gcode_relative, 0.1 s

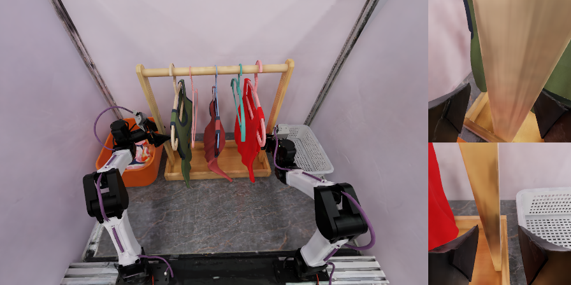R 526 -258 200, 100 2 -7, 2 -100 0, 53. L 542 259 250, 48 -88 0, -88 -48 0, 80. Camera -64 17 848, 66 0 -75, -2 -100 -2

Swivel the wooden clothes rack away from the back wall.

T1 G91 G1 X1.5 Y0.0 Z0.1 A0.0 B0.0 C0.0 S38.3
T2 G91 G1 X0.9 Y-1.1 Z0.3 A0.0 B-0.1 C-0.2 S79.1
